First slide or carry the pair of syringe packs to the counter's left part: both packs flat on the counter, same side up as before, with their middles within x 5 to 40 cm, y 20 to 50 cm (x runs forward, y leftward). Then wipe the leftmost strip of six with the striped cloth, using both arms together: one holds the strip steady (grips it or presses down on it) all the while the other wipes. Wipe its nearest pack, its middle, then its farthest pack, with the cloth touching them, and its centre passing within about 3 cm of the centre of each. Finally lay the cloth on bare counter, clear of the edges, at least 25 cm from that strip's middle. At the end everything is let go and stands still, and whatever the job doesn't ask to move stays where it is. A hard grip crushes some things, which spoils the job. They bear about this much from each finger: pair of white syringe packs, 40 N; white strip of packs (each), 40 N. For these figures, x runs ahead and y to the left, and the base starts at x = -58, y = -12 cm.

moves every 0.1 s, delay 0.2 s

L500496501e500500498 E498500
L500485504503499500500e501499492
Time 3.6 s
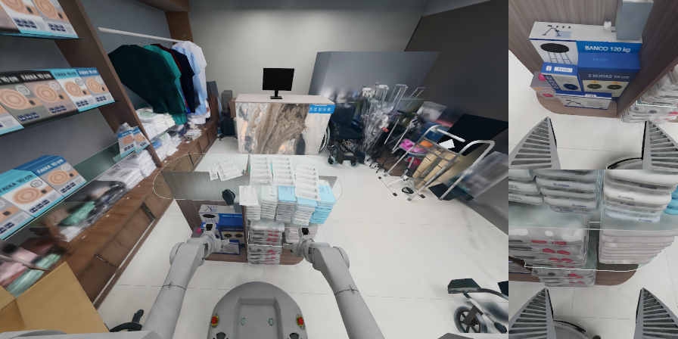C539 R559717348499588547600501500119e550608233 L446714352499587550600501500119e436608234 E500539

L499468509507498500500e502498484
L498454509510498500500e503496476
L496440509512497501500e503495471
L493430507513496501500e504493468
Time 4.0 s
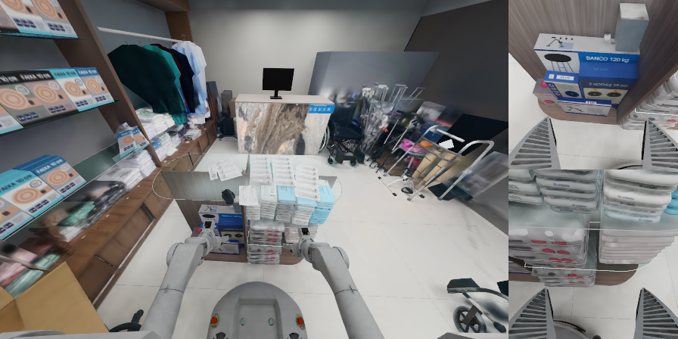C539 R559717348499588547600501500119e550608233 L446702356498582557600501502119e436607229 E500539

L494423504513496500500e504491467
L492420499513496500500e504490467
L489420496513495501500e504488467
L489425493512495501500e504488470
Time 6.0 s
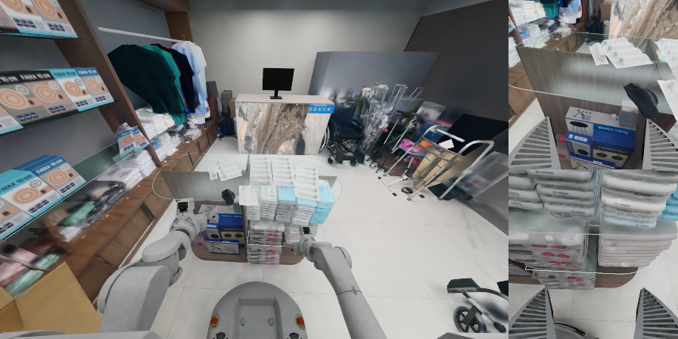C539 R561712349498586551600502501119e553608230 L439641356488557581599500514119e439600205 E500539

R514437506512494503500e525494468
R506428504513490502500e528491466
R495420500513487501500e529488465
R483417494513485501500e529485465
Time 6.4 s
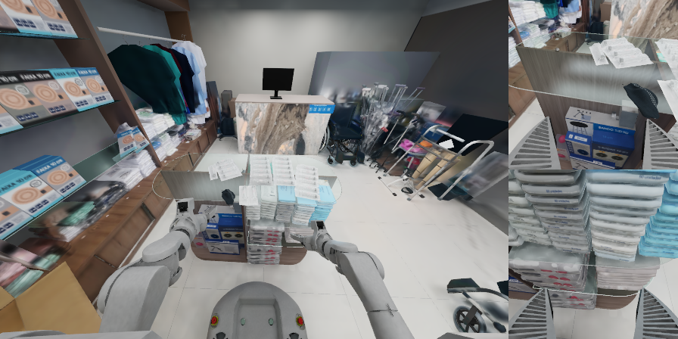C539 R567687353490576564599505510119e562606219 L439641356488557581599500514119e439600205 E500539

R473418488512483501500e529483467
R464423483511482501500e527482471
R459432479509483501500e524483475
R459444477507484500500e520484480
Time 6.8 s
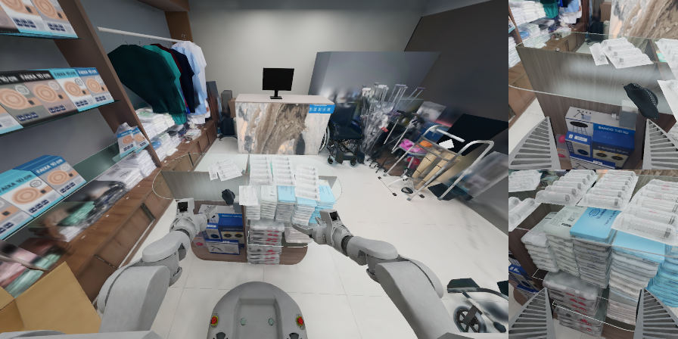C539 R557653351473563573594503533119e572600207 L439641356488557581599500514119e439600205 E500539

R466458479505487500500e515487485
R479475486503492500500e509492491
R491490494501497500500e504496496
R497497498
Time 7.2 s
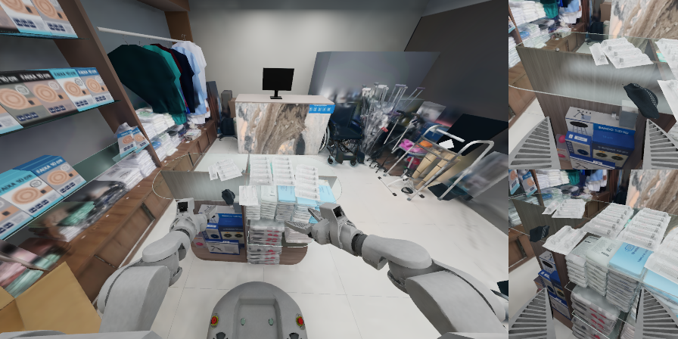C539 R544635343460558571587500549119e578596201 L439641356488557581599500514119e439600205 E500539

hold
hold
hold
B504498499
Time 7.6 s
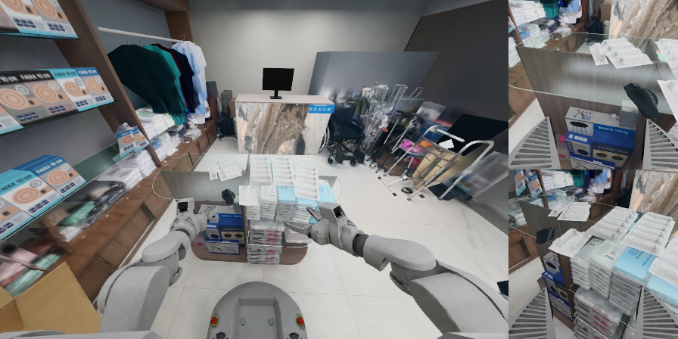C539 R543634343460558571587500550119e580595201 L439641356488557581599500514119e440600206 E500539

B508495498
B512492497
B516490496
B518489495
B518488495
B518488495
B518488495
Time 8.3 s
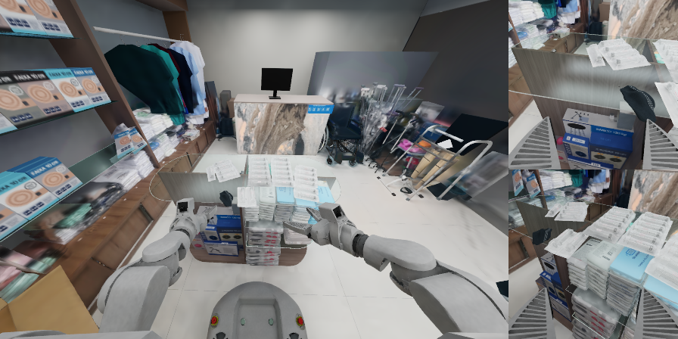C540 R544635336460558571587500549119e580596194 L440641349488557581599500514119e440600198 E500539

B518488495
B519489495
B519489495
B519489495
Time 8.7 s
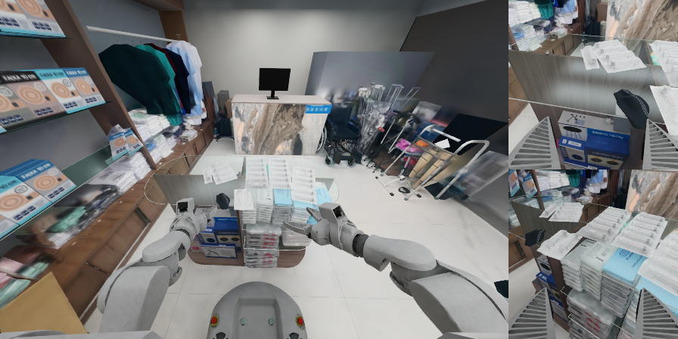C539 R547634338460558571587500550119e583595195 L442641350488557581599500514119e443600200 E500539

B519488495
B518488496
B518488495
B518488495
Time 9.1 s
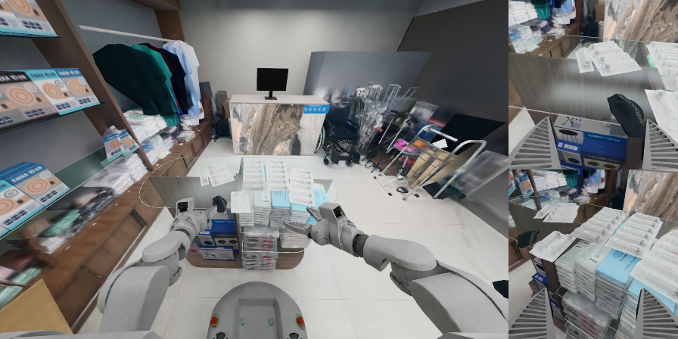C538 R545631339460558572587500549119e580592196 L441637352489557581599500513119e440596202 E500539

B518488495
B518488495
B519488495
B519488495
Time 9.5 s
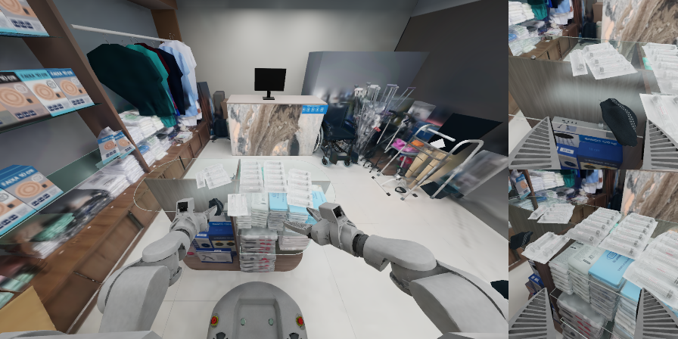C538 R549629337460558571587500549119e584590194 L444636350489557581599500514119e444595200 E500539

B519488495
B519488495
B518489495
B518489495
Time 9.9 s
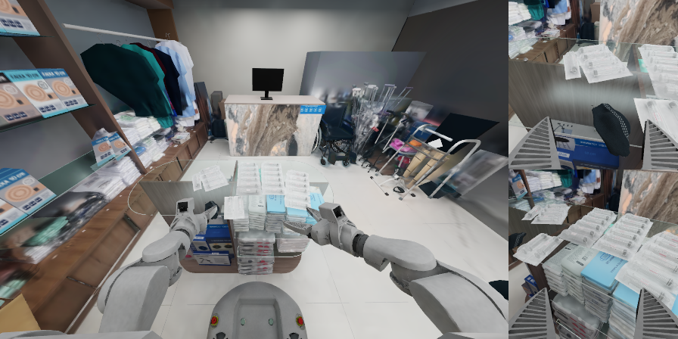C539 R544633336460558572587500549119e579594193 L440639350489557581599500513119e439598200 E500539

B518489495
B518488495
B518488495
B519488495
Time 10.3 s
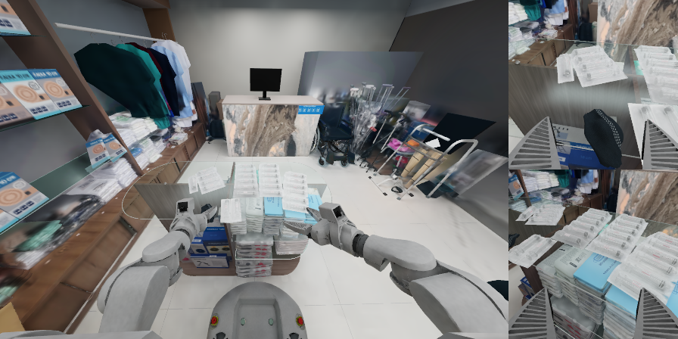C539 R544634337461558572588500548119e578595194 L440640351489557581599500513119e438599201 E500539

B519488495
B519488496
B519488495
B518488495
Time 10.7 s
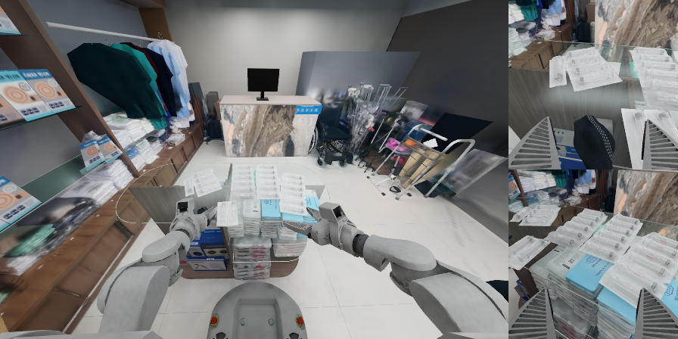C538 R548632337460558572587500549119e583592194 L444638351489557581599500513119e443597200 E500539

B518489495
B518489495
B518489495
B519488495
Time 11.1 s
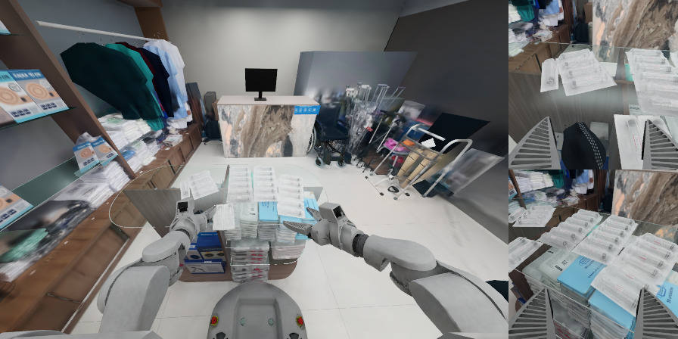C539 R550633336460558571587500549119e586593194 L446639349488557581599500514119e446598199 E500539

B519488495
B515491497
B510494498
B506496499
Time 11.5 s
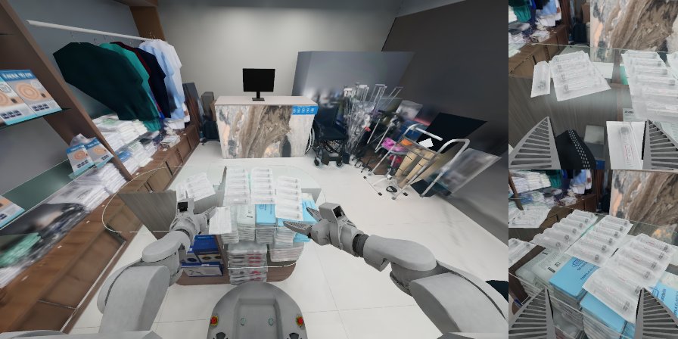C539 R541629337460558571587500549119e575589194 L436635350489557581599500513119e435594200 E500539

hold
hold
hold
hold
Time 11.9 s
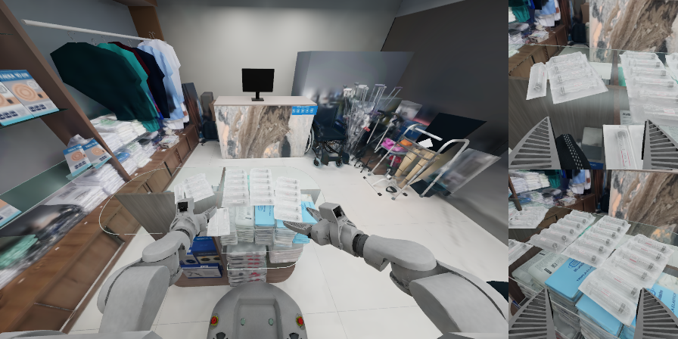C539 R544634337460558571587500549119e579594194 L440640350489557581599500513119e440598199 E500539

L512505496e502498495
L534514484500498500500e507492485
L538519477499497500500e509490481
L518513484e504493489
L502506494
L499502499
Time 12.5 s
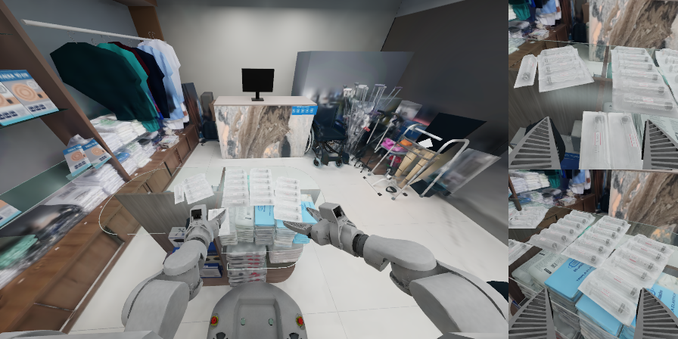C539 R544634337460558571587500549119e579594194 L451644345487557581599499516119e442597195 E500539

L500502499
L500502499
hold
hold
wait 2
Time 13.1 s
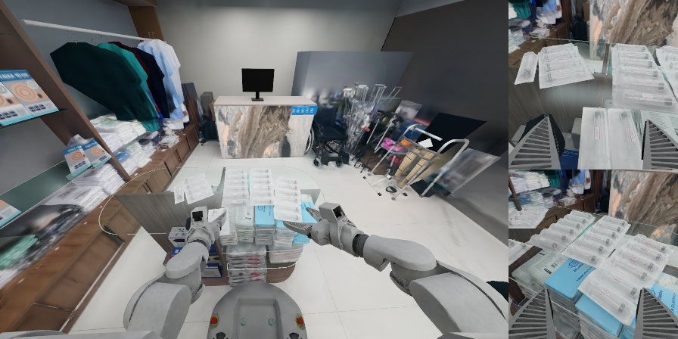C539 R544634337460558571587500549119e579594194 L451644344487558581599500516119e442596195 E500539

hold
L499501502500500500495
L499503503500500500495
L499505505500500500494
L498506507500500500494
L498506508500500500494
L499507508501500500494
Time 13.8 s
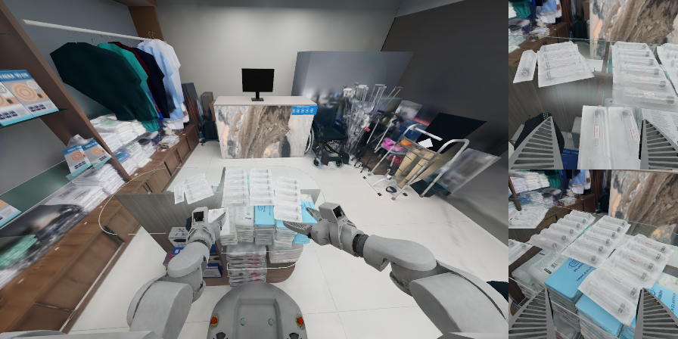C539 R544634337460558571587500549119e579594194 L451647346487558580599501516108e441597196 E500539

L500510506501500500494
L499513503500500500494
L499514502500500500494
L499509502500500500494
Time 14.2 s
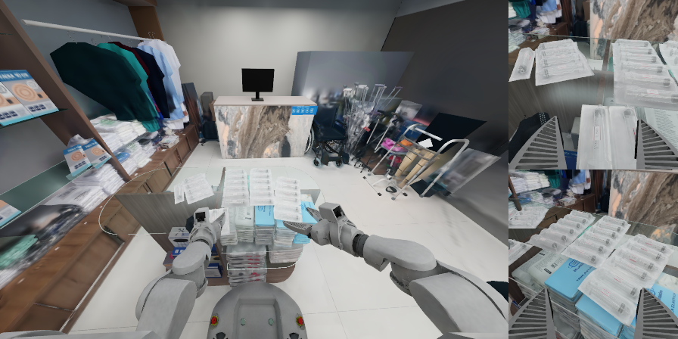C539 R544634337460558571587500549119e579594194 L451651347486558581599501516099e441598197 E500539

L499509501500500500494
L499512500500500500494
L498512499499500500494
L498510496498500500494
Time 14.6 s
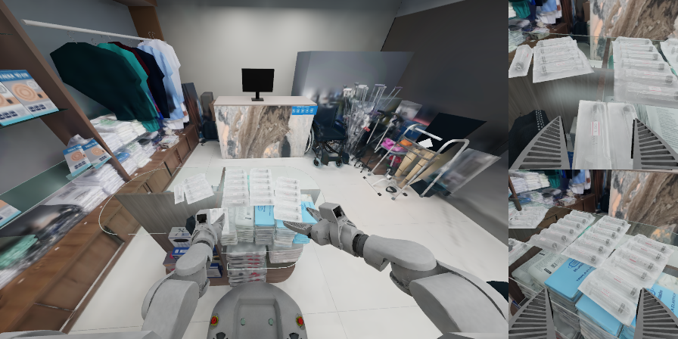C539 R544634337460558571587500549119e579594194 L451653349486556582599500516089e441598198 E500539

L497510495497500500494
L497510495497500500494
L496510495497500501494
L495510495497500501494
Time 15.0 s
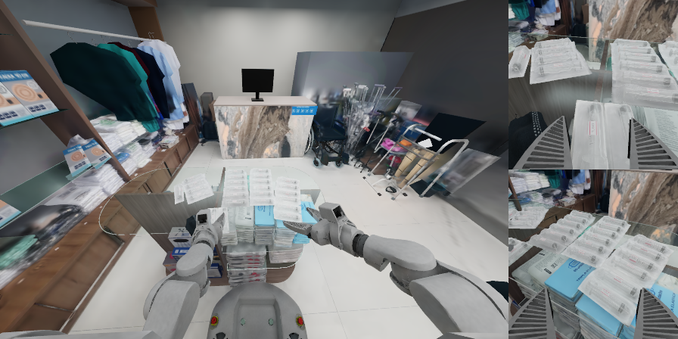C539 R544634337460557572587499549119e579594194 L452653350487555582599499516080e441598198 E500539

L495510495497500501494
L495510494497499501494
L496511494497499501494
L496511494497500501494
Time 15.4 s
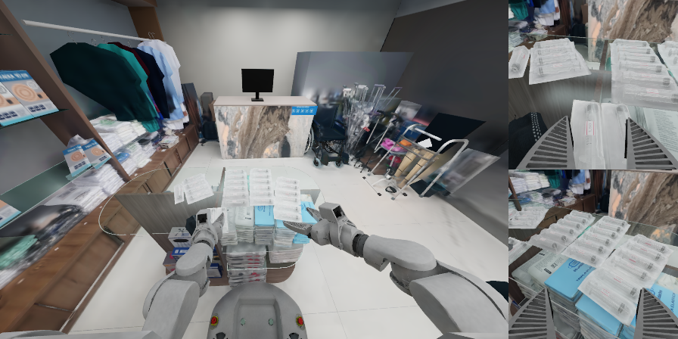C539 R544634337460557572587499549119e579594194 L452653350488555582599499515071e441598198 E500539

L496511494497500501494
L496511494497499501494
L496510493497499501494
L496509494497500501494
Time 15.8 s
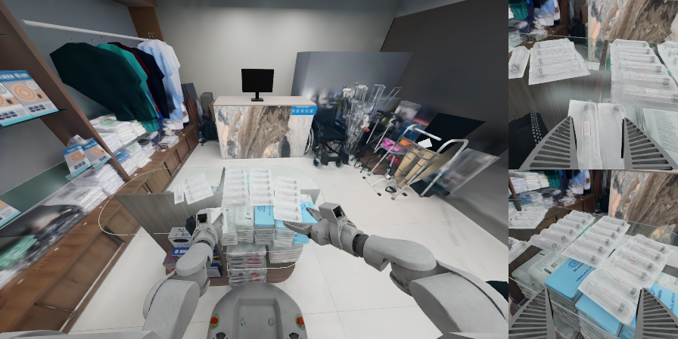C539 R544634337460557572587499549119e579594194 L452653350487555582599499516062e441598198 E500539

L496509494497500501494
L496509494498500501494
L497510495498500501494
L498510495497500500494
